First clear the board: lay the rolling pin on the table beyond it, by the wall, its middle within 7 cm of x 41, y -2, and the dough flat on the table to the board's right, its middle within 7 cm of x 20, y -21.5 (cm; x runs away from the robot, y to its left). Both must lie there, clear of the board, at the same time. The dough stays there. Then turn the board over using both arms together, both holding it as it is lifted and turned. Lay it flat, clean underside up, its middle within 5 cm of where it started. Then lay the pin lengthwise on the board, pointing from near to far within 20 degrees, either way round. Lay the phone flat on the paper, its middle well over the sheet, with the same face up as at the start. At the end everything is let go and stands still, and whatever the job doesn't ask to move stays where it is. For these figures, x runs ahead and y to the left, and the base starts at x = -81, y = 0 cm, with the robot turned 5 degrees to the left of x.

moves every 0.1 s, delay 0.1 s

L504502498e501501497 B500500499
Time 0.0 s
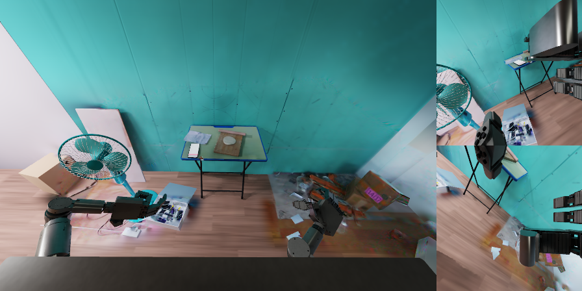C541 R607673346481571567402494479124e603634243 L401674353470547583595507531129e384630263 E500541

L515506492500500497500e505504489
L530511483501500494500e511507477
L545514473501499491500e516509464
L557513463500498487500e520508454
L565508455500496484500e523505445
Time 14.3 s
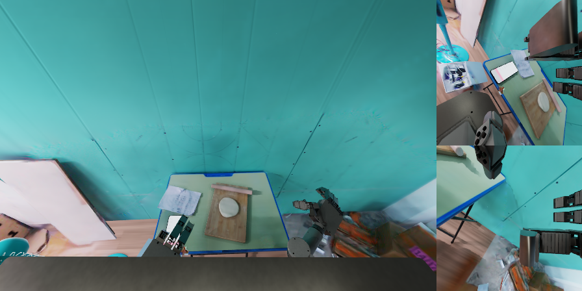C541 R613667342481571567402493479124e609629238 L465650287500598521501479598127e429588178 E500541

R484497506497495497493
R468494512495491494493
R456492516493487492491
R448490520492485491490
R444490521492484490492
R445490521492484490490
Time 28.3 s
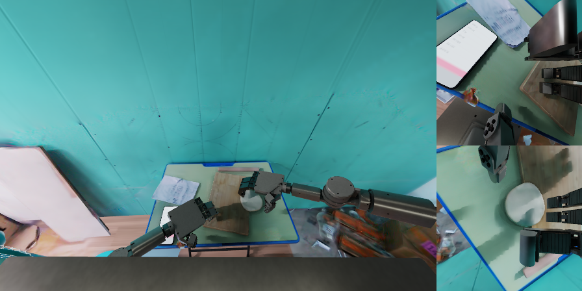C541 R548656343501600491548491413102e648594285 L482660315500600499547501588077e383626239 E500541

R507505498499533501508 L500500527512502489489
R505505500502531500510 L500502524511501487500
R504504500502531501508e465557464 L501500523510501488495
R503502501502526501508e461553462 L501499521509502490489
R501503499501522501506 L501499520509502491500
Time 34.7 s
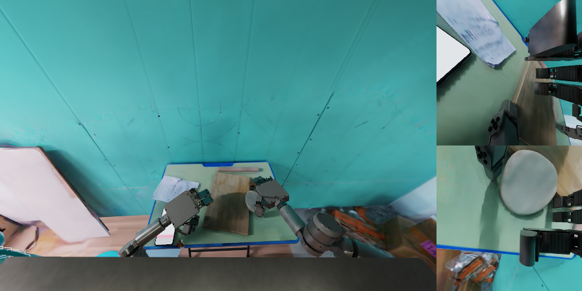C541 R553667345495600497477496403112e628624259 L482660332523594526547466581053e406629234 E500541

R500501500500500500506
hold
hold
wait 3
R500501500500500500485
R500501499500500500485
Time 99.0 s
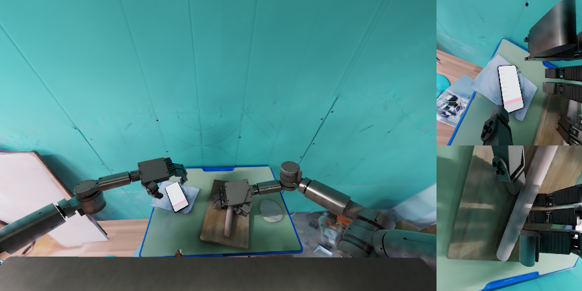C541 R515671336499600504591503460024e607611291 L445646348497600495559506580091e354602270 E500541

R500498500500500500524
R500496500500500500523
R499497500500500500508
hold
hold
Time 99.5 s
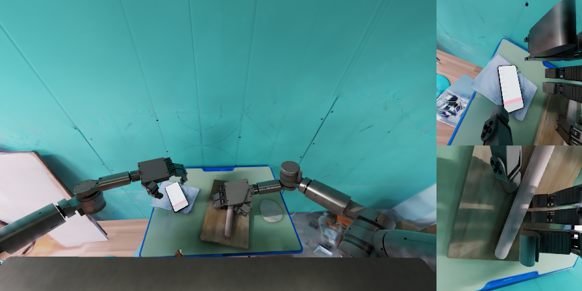C541 R515670335499600503591502460036e608611291 L445646348497600495559506580091e354602270 E500541

hold
R500491500
R501482500
R502474498
R503470495
R511467484500500500520
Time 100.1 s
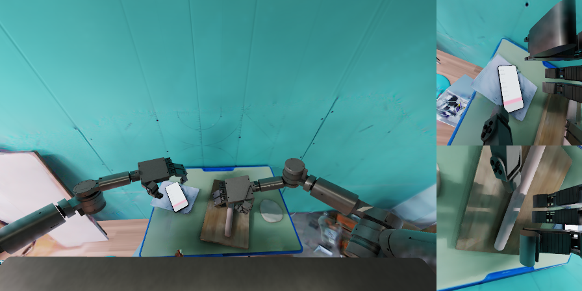C541 R515661334499600502591502459037e614610292 L445646348497600495559506580091e354602270 E500541

R517464474500500500520
R516471475501500500519
R514478479501500499513
R508488489500500499506e513500494
R503499498e501506494
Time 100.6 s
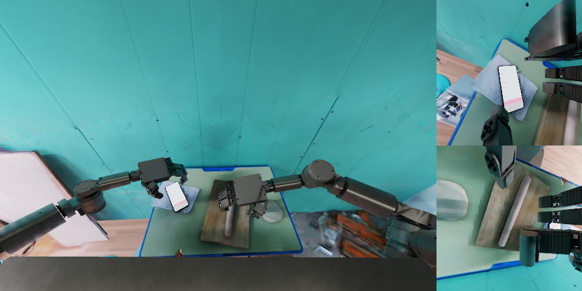C541 R522645323499600502591502460066e631605290 L445646348497600495559506580091e354602270 E500541

R500501500
hold
hold
hold
hold
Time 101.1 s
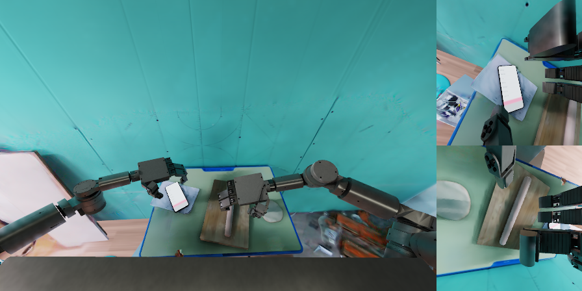C541 R522645323500600503591502459067e631606289 L445646348497600495559506580091e354602270 E500541

hold
hold
hold
hold
hold
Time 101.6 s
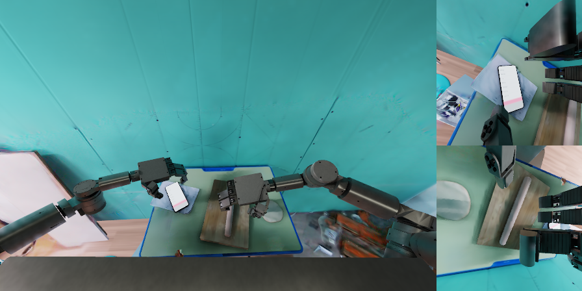C541 R522645323500600503591502459067e631606289 L445646348497600495559506580091e354602270 E500541

hold
hold
hold
hold
hold
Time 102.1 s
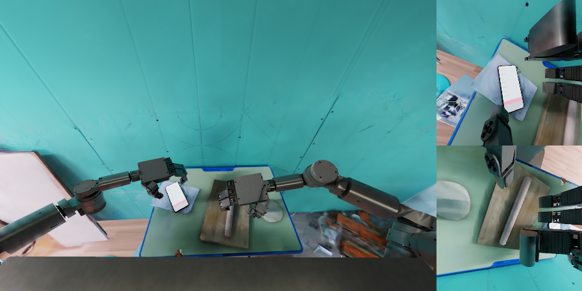C541 R522645323500600503591502459067e631606289 L445646348497600495559506580091e354602270 E500541

done
